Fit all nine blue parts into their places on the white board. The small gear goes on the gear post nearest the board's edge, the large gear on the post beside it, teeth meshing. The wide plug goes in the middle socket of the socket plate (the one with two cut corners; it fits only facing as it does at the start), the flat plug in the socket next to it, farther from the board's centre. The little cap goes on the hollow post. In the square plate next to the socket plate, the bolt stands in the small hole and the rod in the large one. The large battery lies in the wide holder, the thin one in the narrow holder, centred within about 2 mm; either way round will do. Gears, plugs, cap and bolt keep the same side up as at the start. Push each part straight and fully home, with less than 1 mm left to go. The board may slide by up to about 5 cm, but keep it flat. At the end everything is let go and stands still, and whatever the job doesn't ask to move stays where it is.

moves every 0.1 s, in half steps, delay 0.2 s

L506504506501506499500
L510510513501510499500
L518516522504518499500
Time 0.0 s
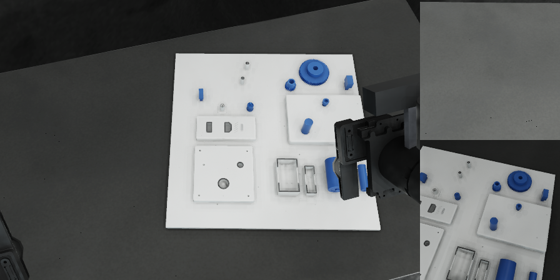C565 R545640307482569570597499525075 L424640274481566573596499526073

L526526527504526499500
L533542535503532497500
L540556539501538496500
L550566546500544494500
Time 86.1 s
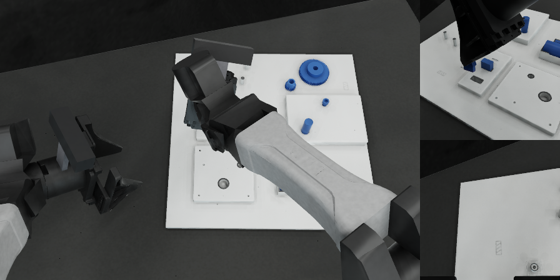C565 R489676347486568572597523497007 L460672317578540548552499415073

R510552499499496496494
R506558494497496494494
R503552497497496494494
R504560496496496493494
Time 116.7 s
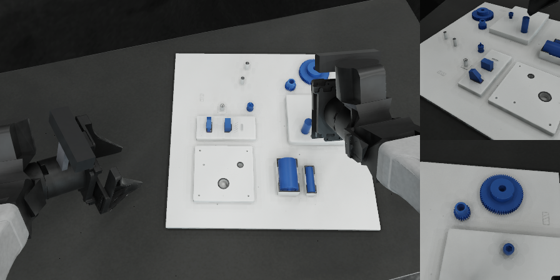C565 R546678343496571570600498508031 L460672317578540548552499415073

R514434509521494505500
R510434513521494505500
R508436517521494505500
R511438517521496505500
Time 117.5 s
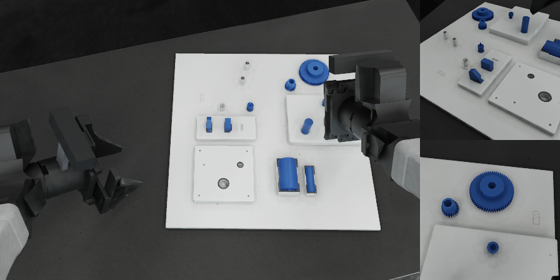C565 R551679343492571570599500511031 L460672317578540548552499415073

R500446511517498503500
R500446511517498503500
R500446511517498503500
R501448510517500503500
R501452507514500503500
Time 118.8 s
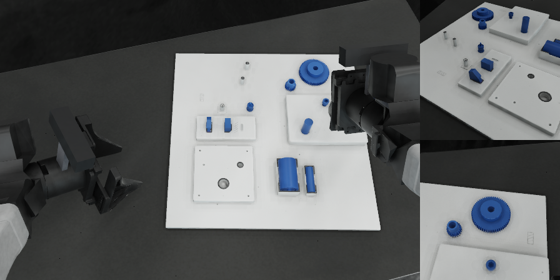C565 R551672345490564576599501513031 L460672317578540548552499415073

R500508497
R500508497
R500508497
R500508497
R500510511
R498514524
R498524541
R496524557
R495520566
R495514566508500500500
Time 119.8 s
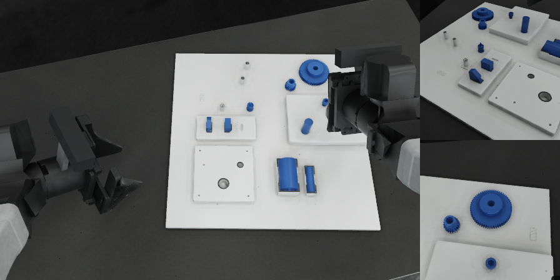C565 R551677347490567574599501512031 L460672317578540548552499415073

R495508564510500502500
R495504555511500500500
R496496551511500500500
R496490545513500502500
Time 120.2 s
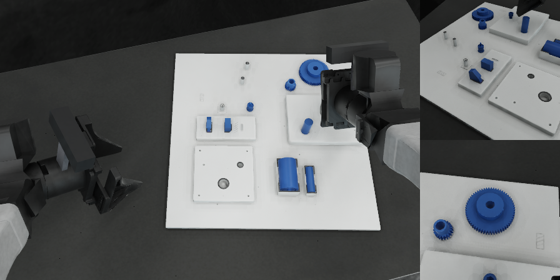C565 R551684352491569572599501512031 L460672317578540548552499415073

R496488542513500502500
R497490540513500502500
R498492538511500500500
R497494537511500500500
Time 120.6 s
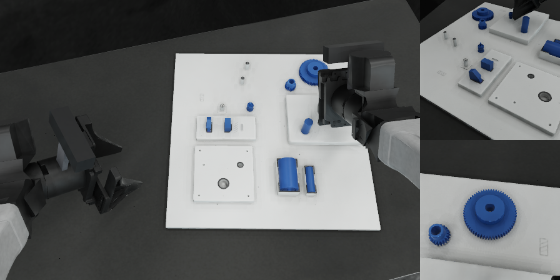C565 R550686354490569572599501512031 L460672317578540548552499415073

R497494534510500502500
R497494534511500500500
R497496531508500500500
R498496530508500500500
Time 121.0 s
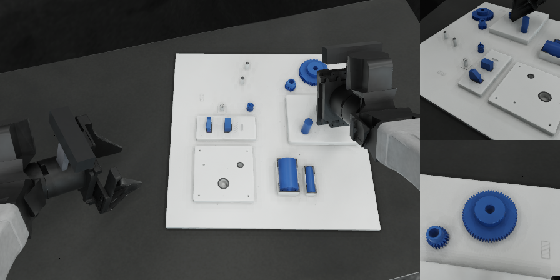C565 R550687355490568573599501512031 L460672317578540548552499415073

R498496527508500500500
R498496527508500500500
R498496527507500502500
R498496524506500500500
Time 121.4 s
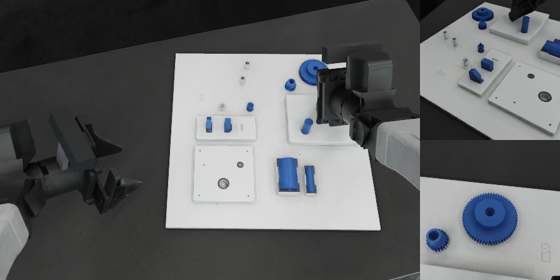C565 R550687356490567573599501512031 L460672317578540548552499415073

R498496521
R500496514
R500496506
R500496503
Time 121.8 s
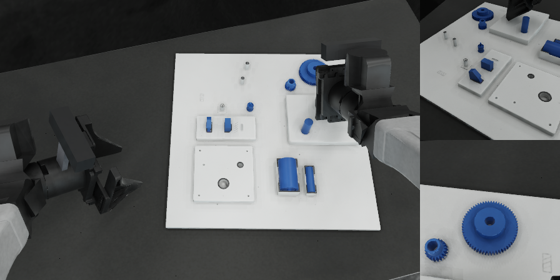C565 R550687358490566575599501512031 L460672317578540548552499415073

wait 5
R501500499500500500482
R501502499500500500482
R500502497500500500494
hold
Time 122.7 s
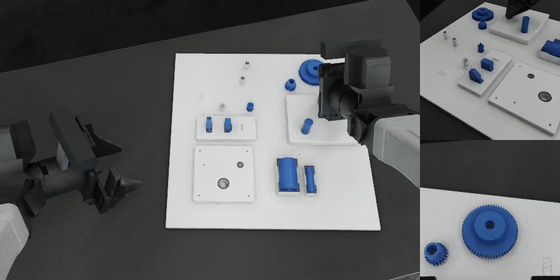C565 R550687359490565575599501513015 L460672317578540548552499415073

R500502497500500500488
R500502497500500500488
R500502497500500500491
R501502499500500500491
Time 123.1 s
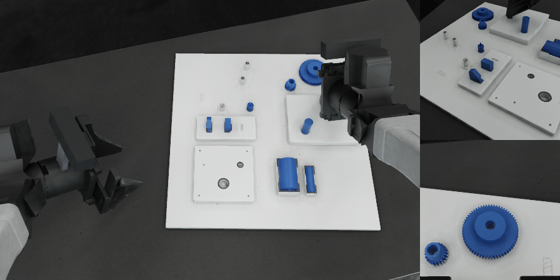C565 R550687359490565575599501513010 L460672317578540548552499415073

R501502499500500500491
R500480500504500501491
R499456504510500502491
R500430506516500502491
R500402508521500502491
R500382508525500503491
R498366510528500503491
R480378491520496503491
R464398474508492500491
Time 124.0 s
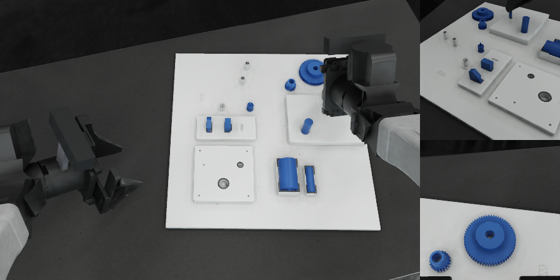C565 R550680360489561578599501513010 L460672317578540548552499415073

R443424452497486497491
R428440437489480497491
R426450435487480496491
R430456431486480494491
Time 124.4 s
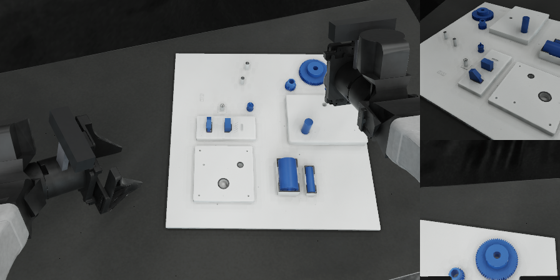C565 R546669358487557581599500516010 L460672317578540548552499415073

R435460430485480493491
R431462425483478494491
R449462441487484496491
R450468440487484496491
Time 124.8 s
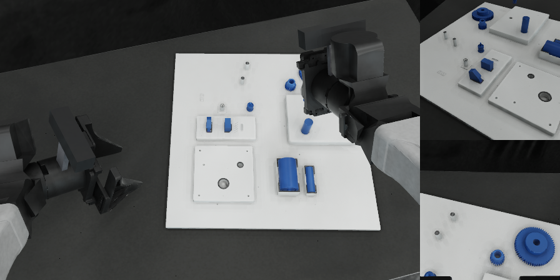C565 R534667351480563575596499527010 L460672317578540548552499415073

R446472435487482496491
R435476427486480494491
R429488424485478495491
R429500427483478494491
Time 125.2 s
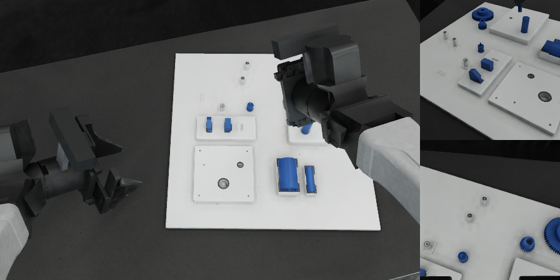C565 R526667344475568569594499535010 L460672317578540548552499415073

R443506435483480494491
R451524444483482494491
R457540450482484493491
R465544458483488494491
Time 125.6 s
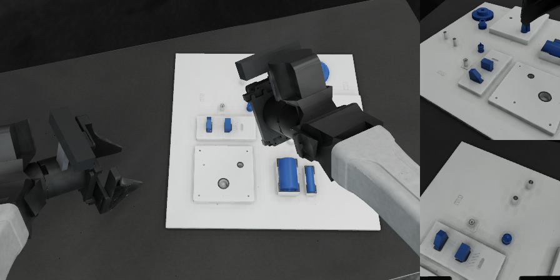C565 R515669335470573561589499545010 L460672317578540548552499415073

R471556461483492494491
R478554463485494495491
R482546467487496496491
R484546469489498497491
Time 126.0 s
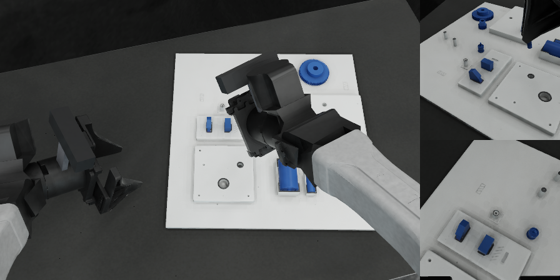C565 R509674332468576556587499550010 L460672317578540548552499415073

R485548470492500497491
R488544473493502498491
R489540477493502498491
R492536483494504500491
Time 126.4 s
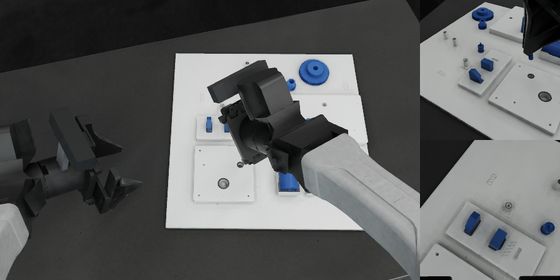C565 R507678329468578554586499552010 L460672317578540548552499415073

R495534486496504501491
R497534483494504500491
R497534483494504500491
R496532484494504500491
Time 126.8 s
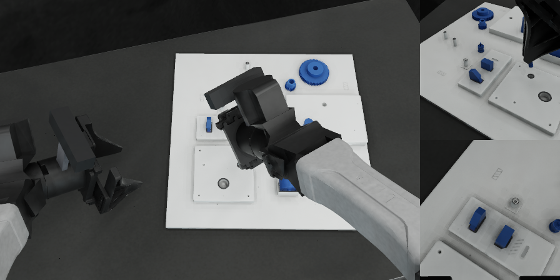C565 R506681329468578553585499552010 L460672317578540548552499415073

R497530483494504500491
R497526483494504500491
R496522482494504500491
R497520483493504498491
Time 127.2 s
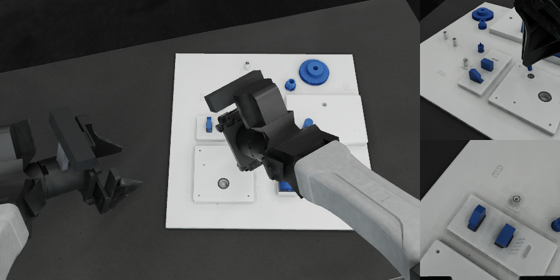C565 R506683329468578554585499552010 L460672317578540548552499415073

R497520483493504498491
R499520482493504498491
R500518483493504498491
R502514487
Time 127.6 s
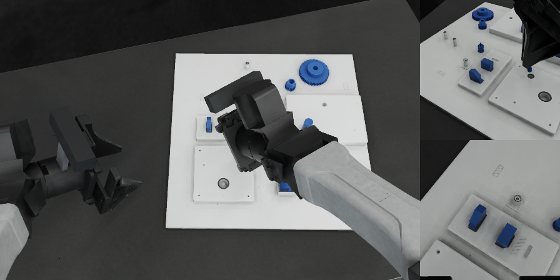C565 R506684329467578553585500552010 L460672317578540548552499415073

R503506494
R506504497
R504502499
R503502497
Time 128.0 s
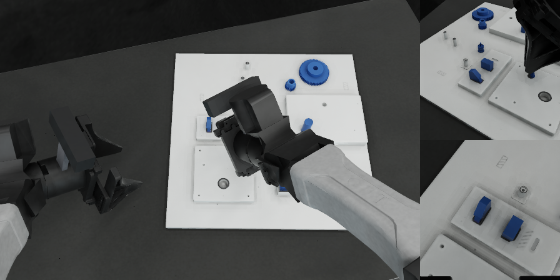C565 R505685327468579552586501551010 L460672317578540548552499415073

hold
hold
hold
hold
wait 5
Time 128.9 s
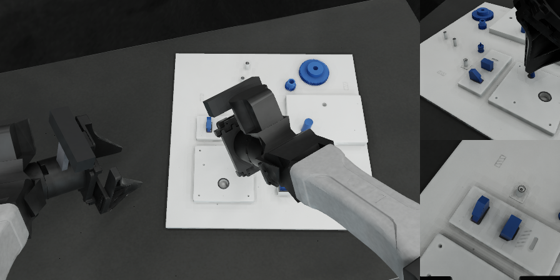C565 R506685327469579552586501550010 L460672317578540548552499415073

hold
R501502501507500504491
R503504503515500507491
R503504503514500509491
R503504503508498506491
R501504504
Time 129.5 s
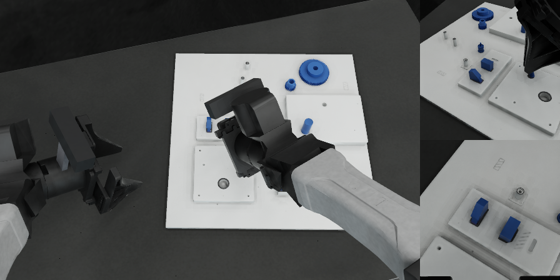C565 R506686328467577555587501550010 L460672317578540548552499415073

R500504503
R500504500508498506491
R500504500515498510491
R501502496521498513491
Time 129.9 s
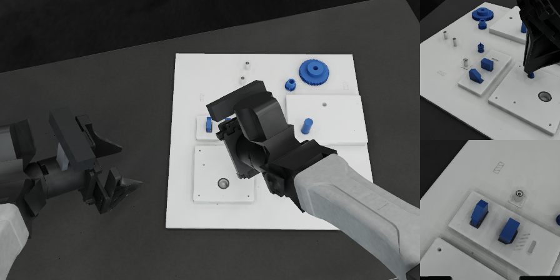C565 R505686328467575557587501550010 L460672317578540548552499415073

R501498496522498515491
R501500496521498513491
R504500496520498512491
R504502496518498510491
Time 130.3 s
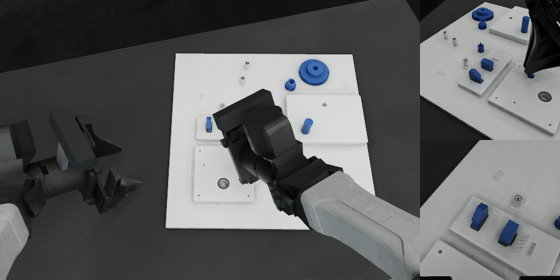C565 R506686328462567564587501550010 L460672317578540548552499415073

R504502496518498510491
R504502496511498506491
R503500497506498503491
R501500499500498500491
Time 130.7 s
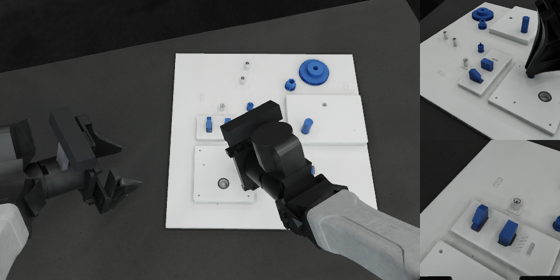C565 R506687327459559570587501550010 L460672317578540548552499415073

R501502499499498499491
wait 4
R500498500500500500520
R499496499500500500520
R499478501504500504518
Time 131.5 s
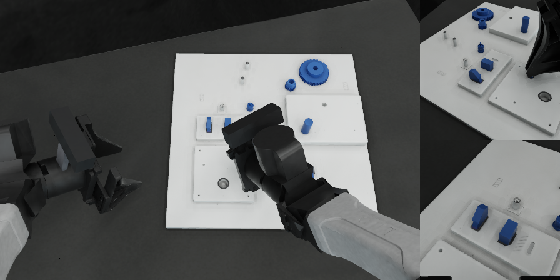C565 R506687327459558570587501550010 L460672317578540548552499415073

R496458507510500507500
R494430511515500510500
R490406513521500513500
R490386515527500516500
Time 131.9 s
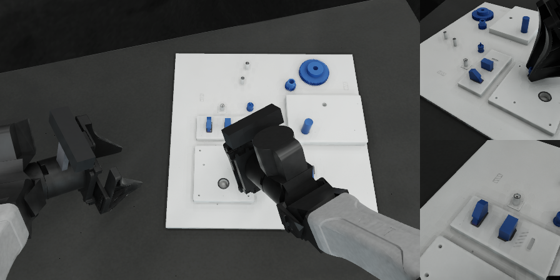C565 R506688326459559569587501550028 L460672317578540548552499415073

R490378515528500517500
R488408517518506513500
R483440517507510507500
R478464521494518503500
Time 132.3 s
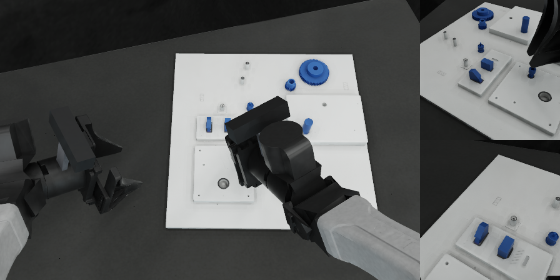C565 R506678327457553573586501550028 L460672317578540548552499415073

R468468528489524500500
R467476532482532498500
R473488526476538495500
R477490522472542494500
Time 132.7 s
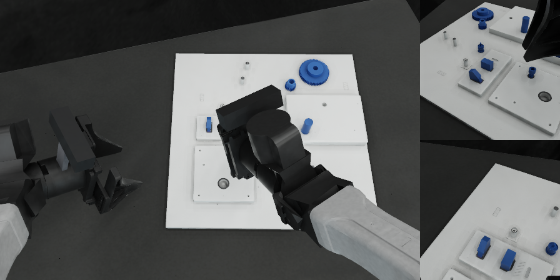C565 R502675330462556574589502545028 L460672317578540548552499415073

R481488518472544494500
R491486511480536497500
R496488507482534495500
R497490506482532495500
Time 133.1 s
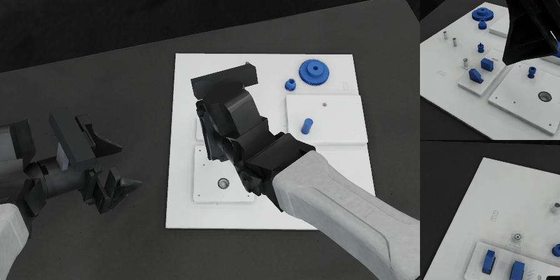C565 R496674334476567571595503530028 L460672317578540548552499415073

R490486513485530495500
R490486510487528498500
R490486507487528498500
R491486508487526498500
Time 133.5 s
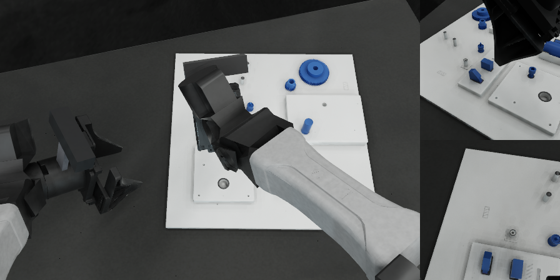C565 R495674335488574566599502517028 L460672317578540548552499415073

R493490510490524498500
R494492508490522498500
R497492506494518500500
R496490504499512501500
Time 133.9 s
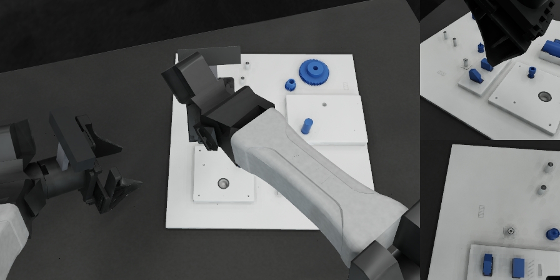C565 R493674337496579561600500506028 L460672317578540548552499415073

R497486503501508501500
R493482507506506503500
R490480513508504506500
R487480515508504506500
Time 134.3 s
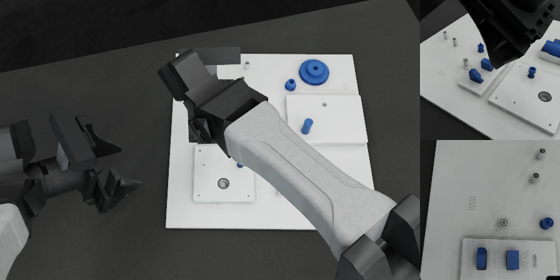C565 R494675335501582557600498502028 L460672317578540548552499415073

R487480515508504506500
R488482514508502506500
R494492508
R496498504
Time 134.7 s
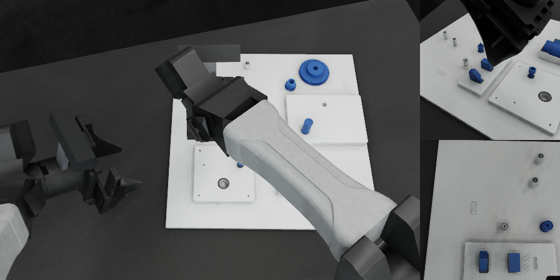C565 R494673336501581559600499500028 L460672317578540548552499415073

R499498504
R499498504
R497500503
hold
hold
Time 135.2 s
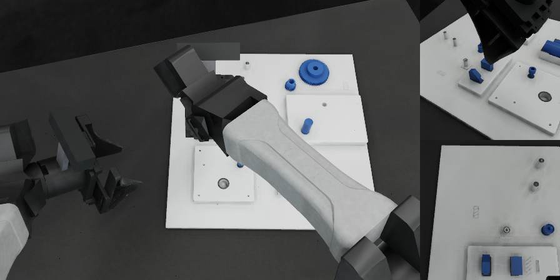C565 R493673337500580560600500500028 L460672317578540548552499415073

R503502497
R504502496
R503500497
hold
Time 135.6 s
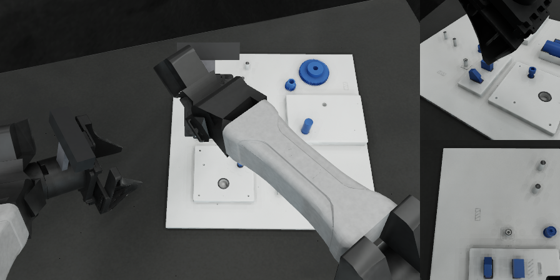C565 R493673338500580560600500500028 L460672317578540548552499415073

R501496499
hold
R501504510
R502510520
R501522533499502501500
R496532542
R496544551
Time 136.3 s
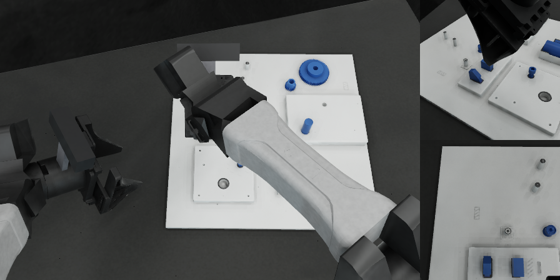C565 R493674338500580560600500500028 L460672317578540548552499415073

R498548549496500501500
R496538542
R494530537
R492524527
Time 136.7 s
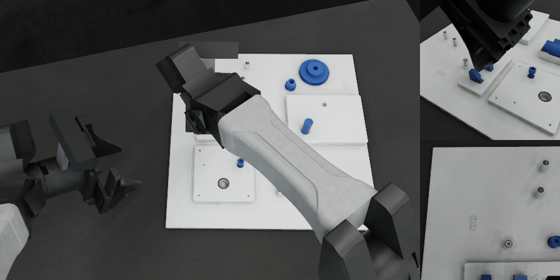C565 R493680343502580559600500497028 L460672317578540548552499415073

R491520525
R490520524
R491522522
R494520523
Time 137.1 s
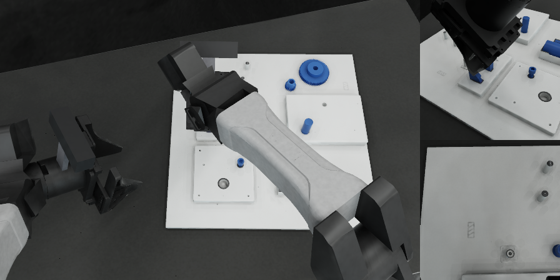C565 R493683345503581559600499497028 L460672317578540548552499415073

R493520521
R494522520
R494522517
R494524514
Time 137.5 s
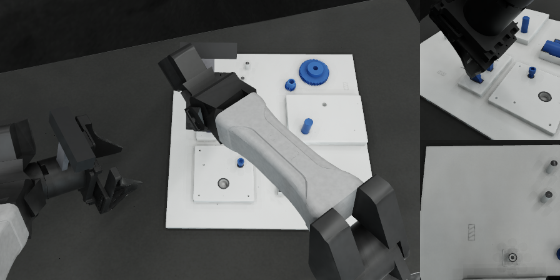C565 R493685346502581559600500497028 L460672317578540548552499415073

R497524511
R498526510
R500526508
R501526507496496499500
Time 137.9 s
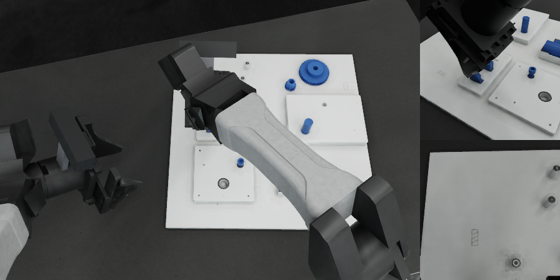C565 R492684348501580560600501497028 L460672317578540548552499415073

R501526507496496499500
R501524507
R500520506
R498506507
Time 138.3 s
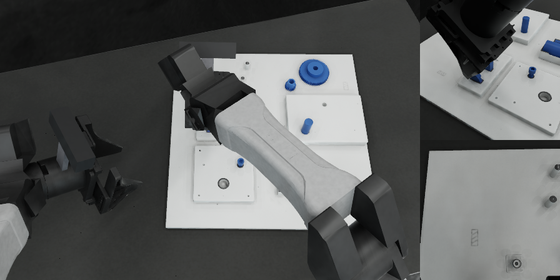C565 R492686348501580560600500497028 L460672317578540548552499415073

R496490507
R496492504
R496494501
R499496501
